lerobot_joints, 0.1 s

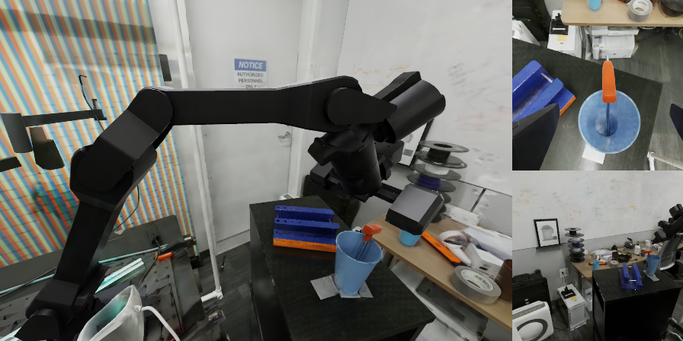R joints -22 124 123 -54 -16 -20, 526 -162 244, 62 4 -78, 6 -100 0, 86. Camera 200 -313 453, 43 80 -42, 88 -48 -1
{"j1.pos": -22.0, "j2.pos": 123.5, "j3.pos": 123.3, "j4.pos": -53.8, "j5.pos": -15.8, "j6.pos": -20.0, "grip.pos": 100}

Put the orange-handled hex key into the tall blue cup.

{"j1.pos": -22.1, "j2.pos": 123.5, "j3.pos": 123.8, "j4.pos": -54.5, "j5.pos": -15.7, "j6.pos": -20.1, "grip.pos": 100}
